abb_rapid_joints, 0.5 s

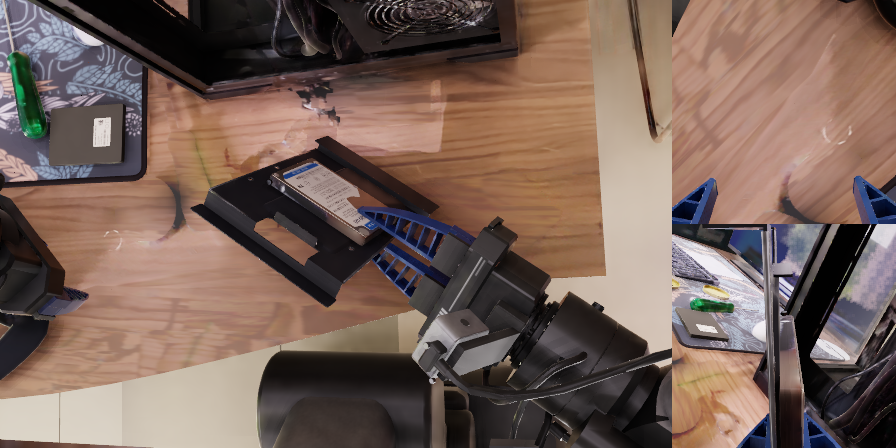R joints 32 -33 14 -105 38 -52 -70, 213 -99 128, 58 81 1, 73 -53 43, 12. L joints -92 74 -100 -142 -97 -71 49, 186 213 128, -12 12 -99, 73 69 0, 67. Camera 157 -225 697, 10 26 -96, -3 -96 -27
T_ROB_R: MoveAbsJ [32.4,-33.0,13.9,-105.4,38.4,-51.7,-69.7], vmax, fine, tool0;
T_ROB_R: g_MoveTo 12.4;
T_ROB_L: MoveAbsJ [-92.4,73.9,-100.0,-141.9,-96.5,-70.7,48.9], vmax, fine, tool0;
T_ROB_L: g_MoveTo 66.6;

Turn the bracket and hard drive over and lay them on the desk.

T_ROB_R: MoveAbsJ [43.5,-41.6,19.7,-120.2,24.2,-31.0,-24.6], vmax, fine, tool0;
T_ROB_R: g_MoveTo 0.0;
T_ROB_L: MoveAbsJ [-92.2,73.8,-99.8,-141.9,-96.4,-70.7,48.9], vmax, fine, tool0;
T_ROB_L: g_MoveTo 67.4;
